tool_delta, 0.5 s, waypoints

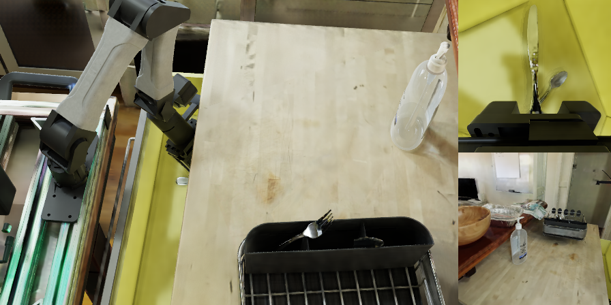R -88 1186 715, 52 85 -12, 61 -46 -65, 23. Camera 1001, 0 84 54, 100 0 0

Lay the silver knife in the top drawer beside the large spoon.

R482466488500482552477
